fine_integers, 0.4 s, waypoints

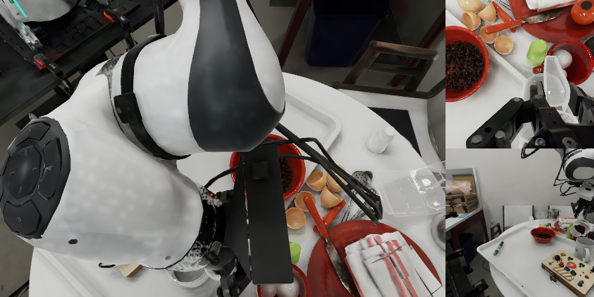R 763 -140 192, 34 31 -89, 67 -74 -1, 27. Camera 782 -222 659, -31 34 -89, 75 66 -1
76334,-14038,19195,-26972,-10404,-6585,2694

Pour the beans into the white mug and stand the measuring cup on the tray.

76597,-14233,19223,-27010,-10387,-6676,14
